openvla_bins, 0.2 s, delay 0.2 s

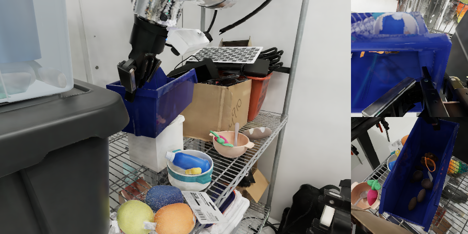R -99 -51 479, -34 80 50, -38 37 -85, 17. Camera 380, -1 -93 -36

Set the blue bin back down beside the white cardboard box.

128 117 125 132 130 124 0
